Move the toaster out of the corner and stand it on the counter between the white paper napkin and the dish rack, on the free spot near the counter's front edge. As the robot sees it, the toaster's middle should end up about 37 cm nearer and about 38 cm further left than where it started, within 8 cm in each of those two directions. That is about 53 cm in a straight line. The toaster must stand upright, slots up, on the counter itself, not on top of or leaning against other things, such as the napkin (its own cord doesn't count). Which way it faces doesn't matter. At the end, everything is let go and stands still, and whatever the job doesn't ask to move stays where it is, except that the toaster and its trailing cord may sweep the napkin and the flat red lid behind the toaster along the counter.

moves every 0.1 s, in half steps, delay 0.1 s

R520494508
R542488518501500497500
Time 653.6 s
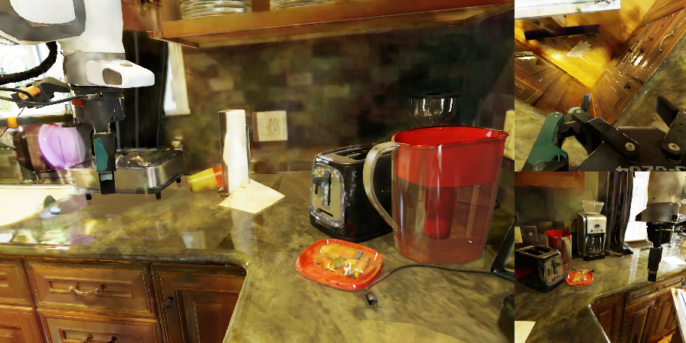C516 R432545387487599506458489590089e370453289

R581478535503500492500
R614470550502500490500
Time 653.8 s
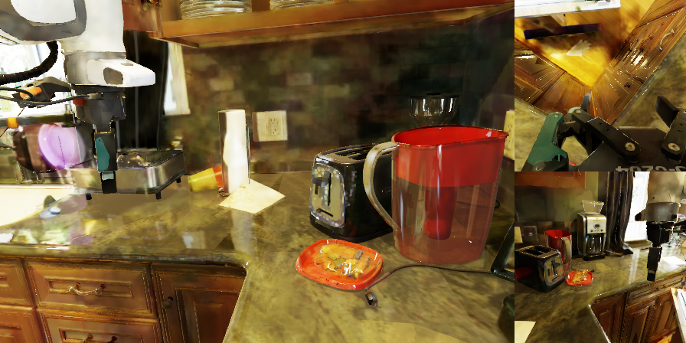C516 R434545388489599506458489590089e370453289

R646464566503500488500
R668464578502498486500
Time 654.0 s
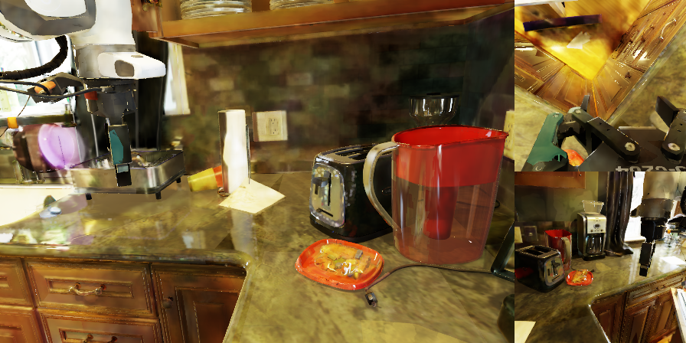C516 R441542391493599508458490590089e373452292

R680466585503498483493
R683470588504498480493
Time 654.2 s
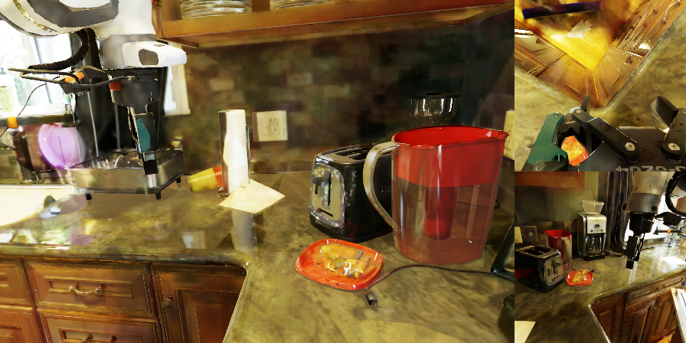C516 R452539395498600509458491590088e378450298

R686472589505498478487
R686474589505496478492
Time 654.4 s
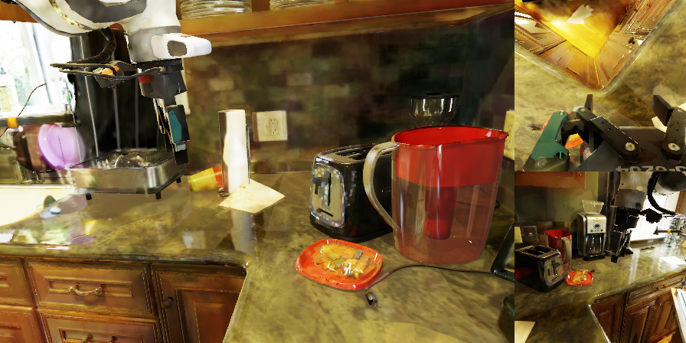C516 R465537400504599511458492590080e384448304

R686476589506498475485
R684478590506498475491
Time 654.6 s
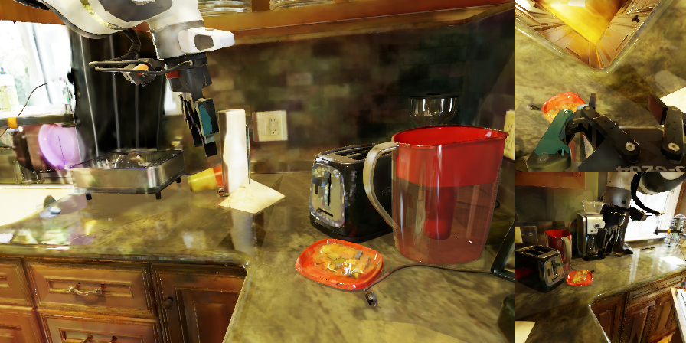C516 R477535406511599513457493590072e391447309

R686482589506500475484
R685486591508500474491
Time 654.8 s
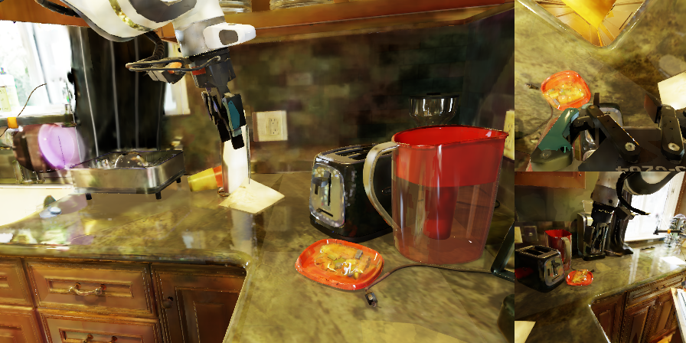C516 R490533411517597514456495589063e399448314

R688492592508502474484
R688496592508502474491
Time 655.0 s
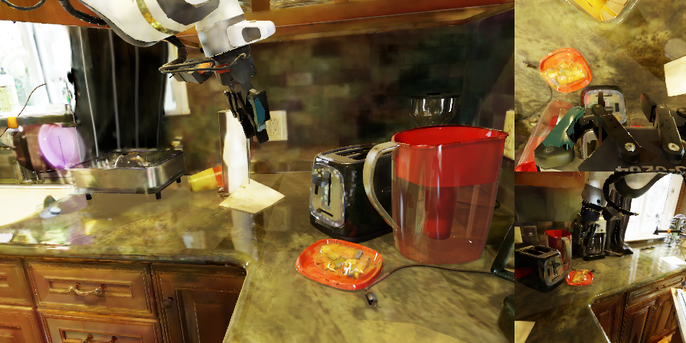C516 R502532416524596516455496589053e406449319

R690502593509504476486
R692506592509504478494
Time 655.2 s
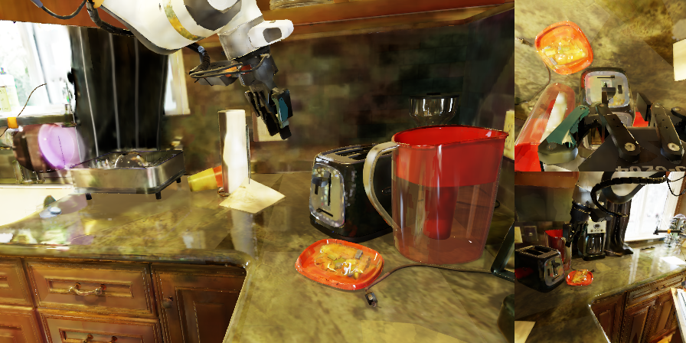C516 R514532422531593518454498589044e414451323

R693512594508504479493
R695518593507502481500
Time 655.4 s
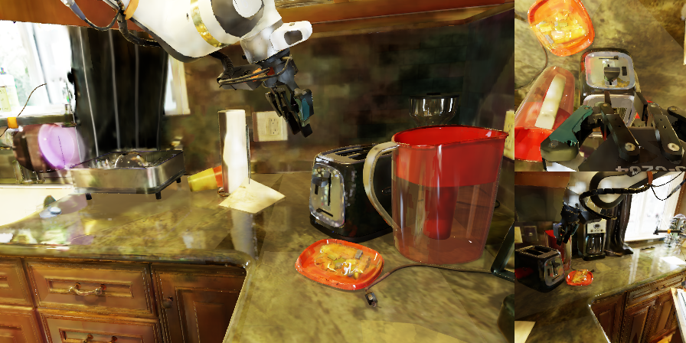C516 R527533427536591520455499589038e422455328

R680522589506502484500
R665524586505502487500
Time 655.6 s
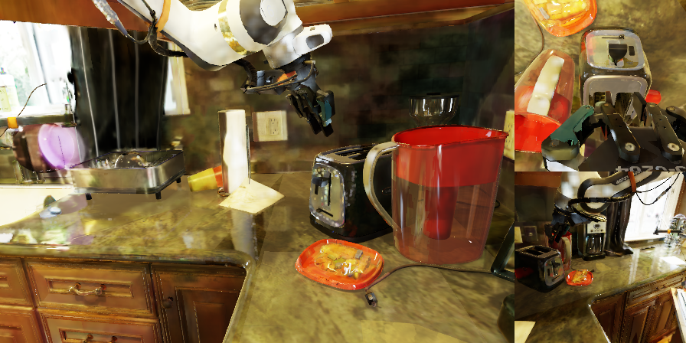C516 R539534432540589521455500589036e431460333

R635522573504502489500
R610518563503500492500
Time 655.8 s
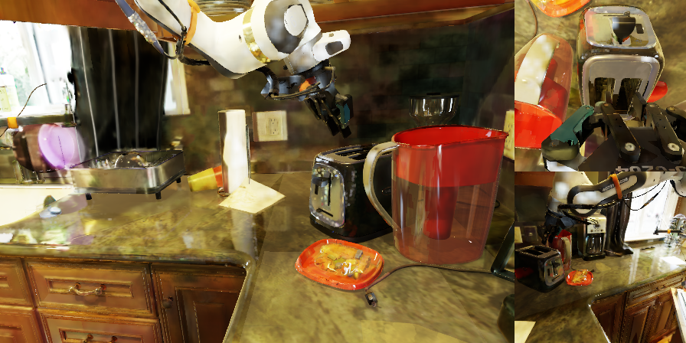C516 R549537437542588522456499590036e438467338

R576508544
R549498528
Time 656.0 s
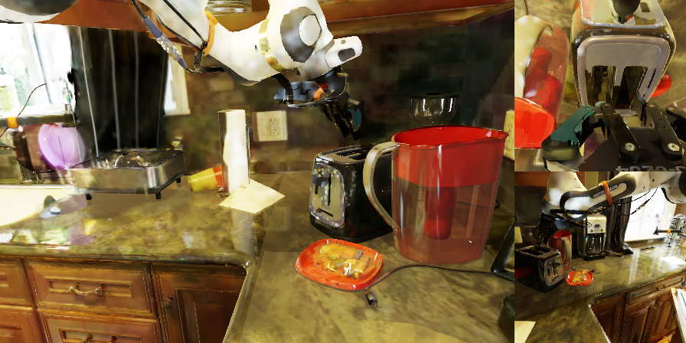C516 R556539441543587523456498590036e443472341

R532490516
R520488508
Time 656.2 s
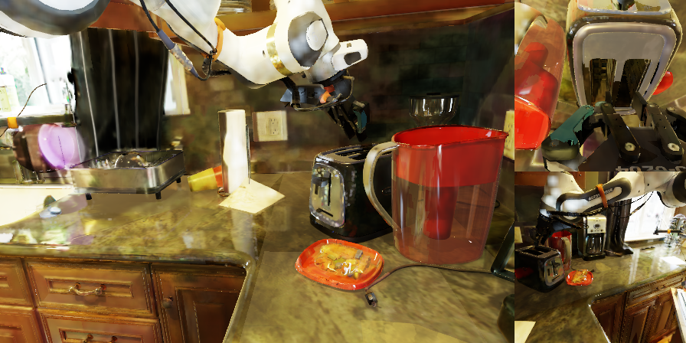C516 R558540443544587524456498590036e445475343

R515488504
R514492502495498498500
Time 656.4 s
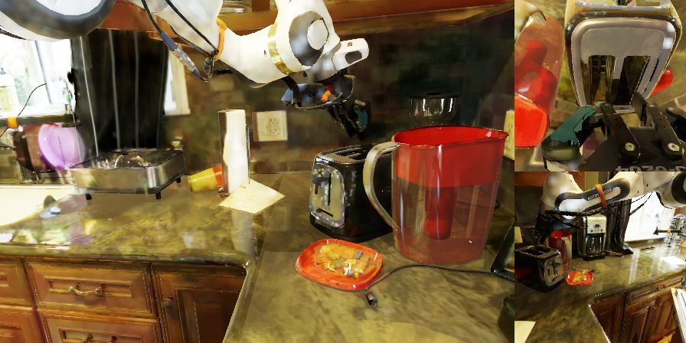C516 R559539443544587524456498590036e446476343

R514494502
R512498503
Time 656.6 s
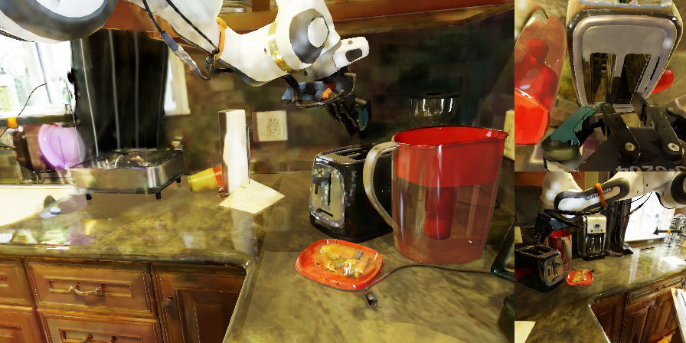C516 R559539443544587523456499590036e446477344

R508500503
hold
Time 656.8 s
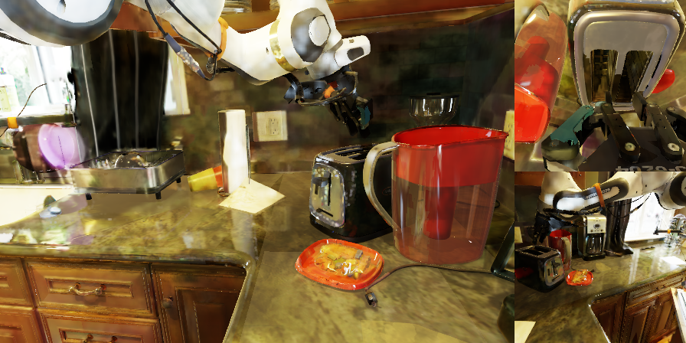C516 R560538443544587522455500589036e446478345

hold
hold
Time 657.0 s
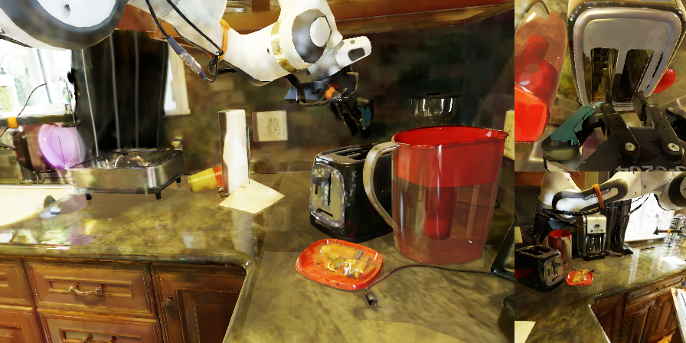C516 R561539444544587522455500589036e447478345

R496498497
R496498497
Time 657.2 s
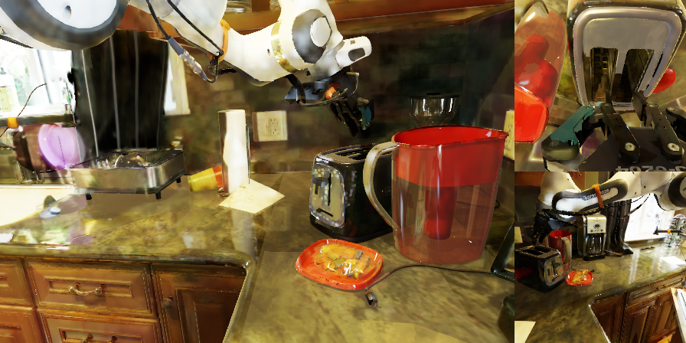C516 R561539444545587522455500589036e447478345

R496498497
R496498497
R496498497
R496498497
R496498497
R486510493
R475522490
R484534494
R497542499
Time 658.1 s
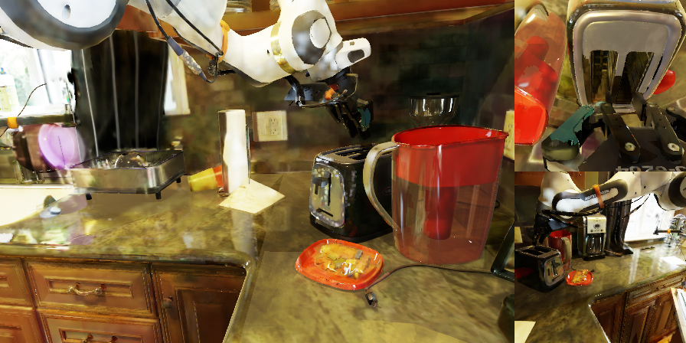C516 R560541444544587522455501589036e447478345

R511546504
R521550508
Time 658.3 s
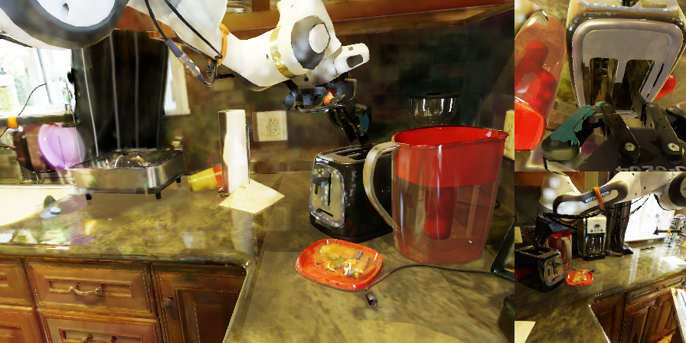C516 R560543443543588521455501589036e447478345

R527556514503504496500
R532558520505504496500
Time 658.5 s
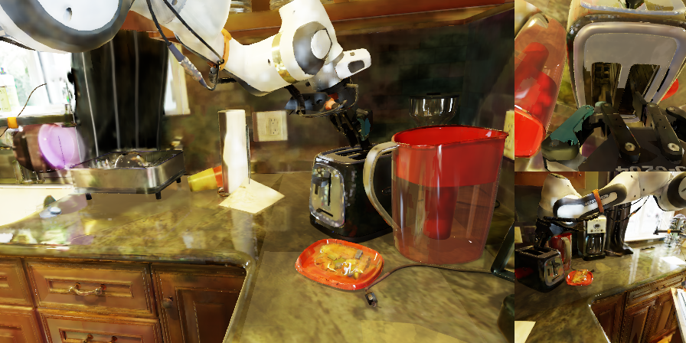C516 R560546443543588521455501589036e448480345

R534556526505504497500
R538552528507504497500
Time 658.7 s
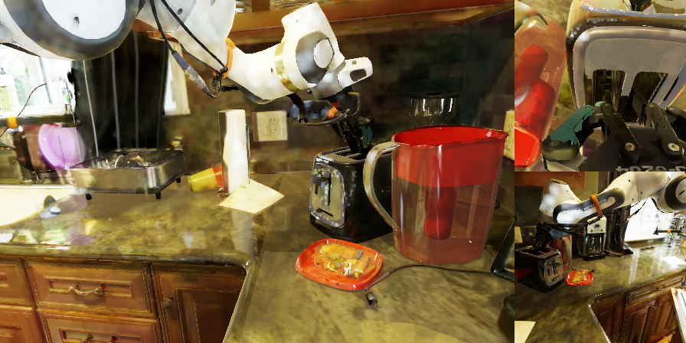C516 R561550443543588520455502589036e449482346

R534538526507504497500
R529524524507504497500
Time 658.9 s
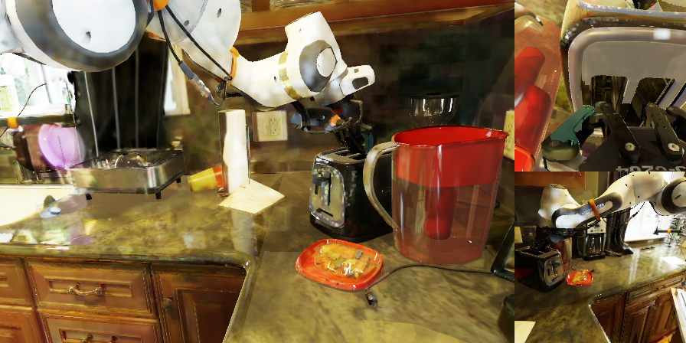C516 R563554444543588520455502589036e450484348

R522510518506502495500
R517500516506502495500
